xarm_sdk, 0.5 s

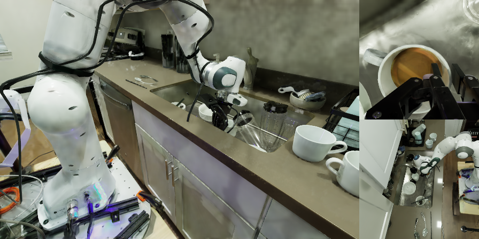R 538 -62 -125, -21 3 -98, 49 87 -8, 21. Camera -19 -494 348, 54 68 -50, 78 -63 -2
arm.set_servo_cartesian([537.5, -62.3, -125.1, -175.2, -11.5, 149.5])
arm.set_gripper_position(204)

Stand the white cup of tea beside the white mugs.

arm.set_servo_cartesian([544.4, -62.0, -122.4, -175.8, -10.1, 149.7])
arm.set_gripper_position(1)
